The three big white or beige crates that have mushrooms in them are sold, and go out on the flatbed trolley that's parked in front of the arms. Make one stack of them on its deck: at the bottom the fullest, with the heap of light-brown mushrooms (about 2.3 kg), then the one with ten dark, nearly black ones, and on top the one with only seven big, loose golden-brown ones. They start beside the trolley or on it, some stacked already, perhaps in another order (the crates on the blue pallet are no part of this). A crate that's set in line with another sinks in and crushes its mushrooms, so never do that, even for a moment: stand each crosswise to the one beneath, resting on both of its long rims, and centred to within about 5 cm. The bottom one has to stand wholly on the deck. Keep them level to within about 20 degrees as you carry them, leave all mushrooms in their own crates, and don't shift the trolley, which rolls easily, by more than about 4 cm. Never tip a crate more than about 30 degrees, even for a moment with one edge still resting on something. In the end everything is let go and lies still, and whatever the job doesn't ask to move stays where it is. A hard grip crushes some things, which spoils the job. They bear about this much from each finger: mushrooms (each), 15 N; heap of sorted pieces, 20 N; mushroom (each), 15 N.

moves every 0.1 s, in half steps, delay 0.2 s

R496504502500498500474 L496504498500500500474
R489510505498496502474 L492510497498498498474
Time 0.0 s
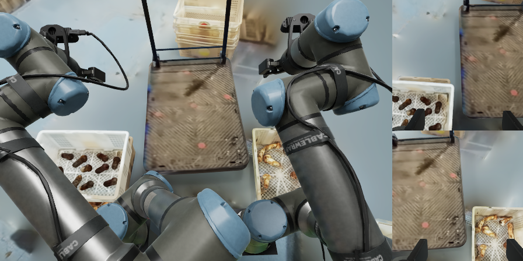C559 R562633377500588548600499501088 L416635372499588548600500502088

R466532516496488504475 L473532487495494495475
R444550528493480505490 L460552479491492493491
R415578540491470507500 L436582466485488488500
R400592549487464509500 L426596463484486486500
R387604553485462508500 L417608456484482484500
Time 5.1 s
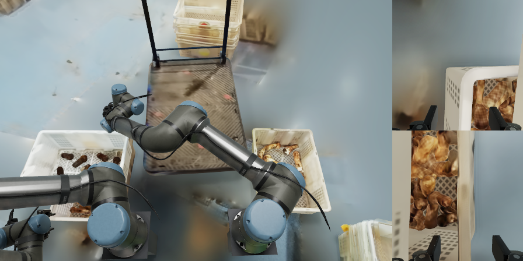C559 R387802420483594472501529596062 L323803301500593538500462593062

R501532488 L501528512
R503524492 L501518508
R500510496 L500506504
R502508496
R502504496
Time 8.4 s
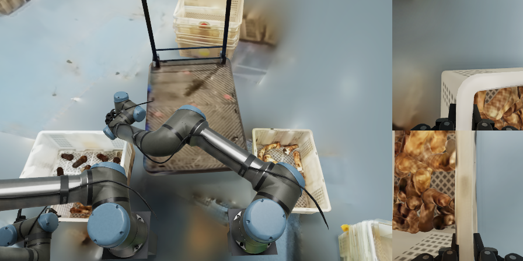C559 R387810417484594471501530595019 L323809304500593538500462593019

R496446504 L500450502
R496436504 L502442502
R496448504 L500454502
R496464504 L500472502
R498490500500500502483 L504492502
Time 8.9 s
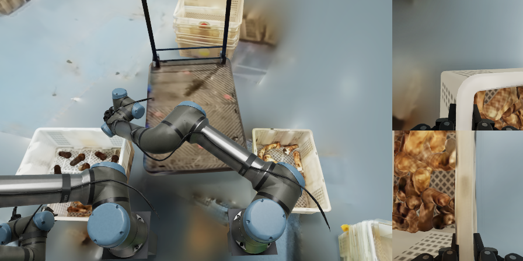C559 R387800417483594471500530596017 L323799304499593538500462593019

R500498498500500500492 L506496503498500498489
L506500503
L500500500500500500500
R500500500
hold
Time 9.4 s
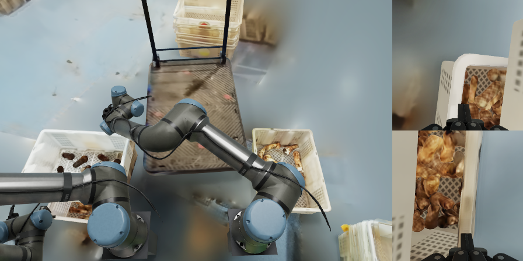C559 R387799417483594471500530596000 L323797304499593537500463593000

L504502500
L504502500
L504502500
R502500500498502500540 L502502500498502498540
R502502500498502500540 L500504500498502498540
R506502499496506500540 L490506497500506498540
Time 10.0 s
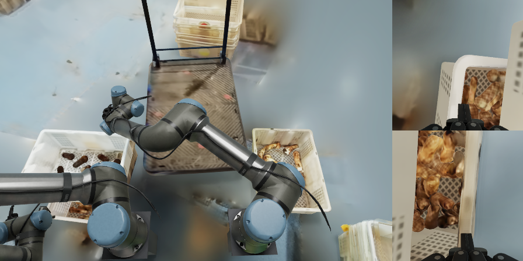C559 R387799417483594471501530596001 L322797304499593538500462593001

R510506499494508499540 L485506494502510498540
R512508497492512499537 L481508492502512498537
R508504499492512499525 L481510492502512498525
R509518493492510499513 L484518496500510498512
R507526491494506499500 L490526503500508498500
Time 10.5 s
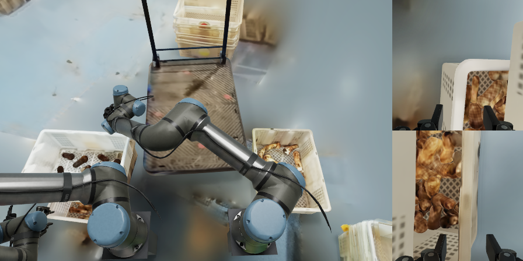C559 R388799417481593468507534594061 L320799303503592538506462592062

R506538487 L497534510
R502540484 L500538514
R500544482 L500538516
R500540482 L500536516
R501532488 L501524512
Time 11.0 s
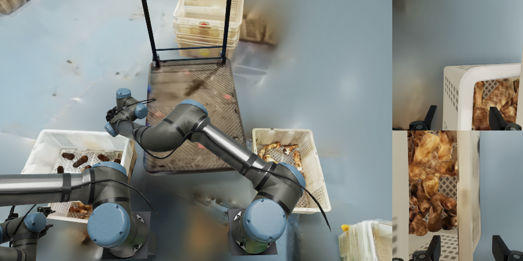C559 R389805414481592467509536593062 L319806304505592538509462592063

R501520492 L501516508
R503512494 L500506504
R500506496
R500506496
R500502500
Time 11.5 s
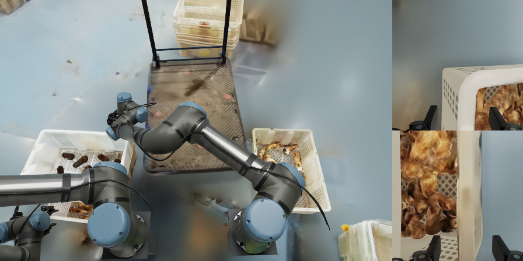C559 R389809413481592466509536593062 L319810306505592538509462592063

R500504498
R502504498
hold
hold
hold
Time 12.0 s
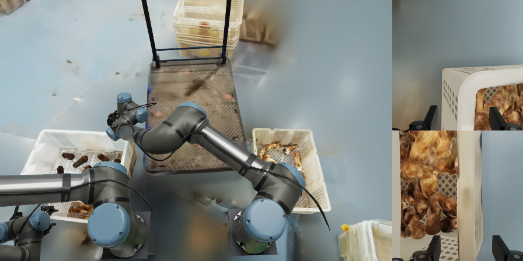C559 R389810413481592466509536593062 L319810306505592538509462592063

R500500500500500500460 L500500500500500500460
R500500500500500500460 L500498500500500500460
R500500500500500500460 L500498500500500500460
R500500500500500500460 L500498500500500500460
R500500500500500500469 L500498500500500500469
R500498500500500500480 L500498498500500500478
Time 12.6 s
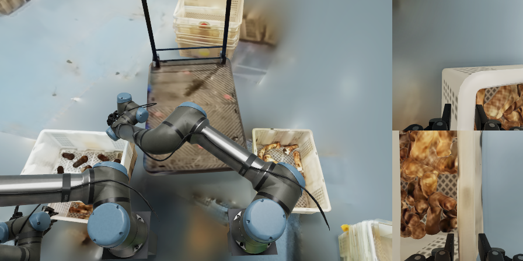C559 R389810413481592466509536593021 L319810306505592538509461592022

R498498498500500500481 L500500498500500500481
R498498498500500500481 L500500498500500500481
R498498500500500500481 L498500498500500500481
R500498498 L496496498502500502490
R500496498 L494492499
R500482500 L494478499
R500468502 L492466501
R498448504 L496450502
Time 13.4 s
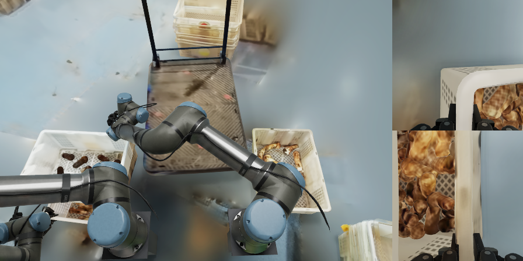C559 R389810412481592466509536593019 L319809306505592539509461592019

R495432507 L496442502
R495442507 L496452502
R495458507 L496468502
R495478507 L496488502
R495484505 L498492502
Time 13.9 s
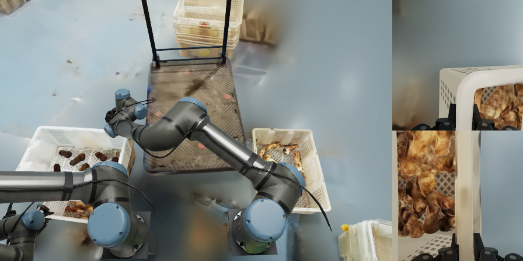C559 R390801412482592466510536593019 L318799306505592539509461592019

R495488505
R495488505
R495488507 L496498502
R495488507 L496498502
R495490505
R498492504
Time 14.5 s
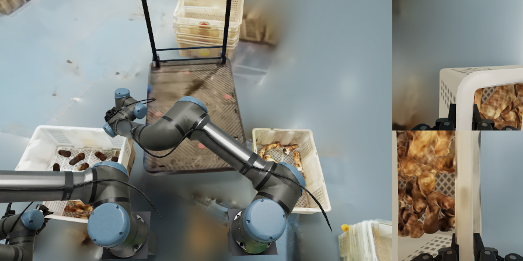C559 R389800412481592466510536593019 L318798306505592539509461591019

R498494504
hold
hold
R504504500
R504504500
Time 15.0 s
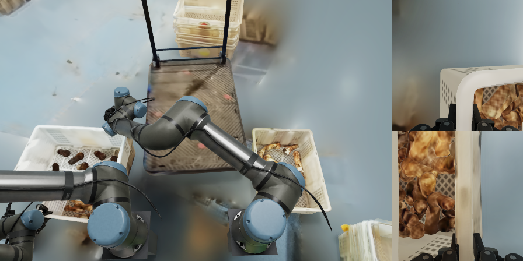C559 R389798413481592466509536593019 L318798306504592539509461591019

R504504500
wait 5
R502498502 L500496500
R502494502 L500490502
R499468512 L499466508500498502490
R496446520500498498490 L500446514
R492408533 L501410524500496500490
R491388539 L502390530
R499370546 L503370541
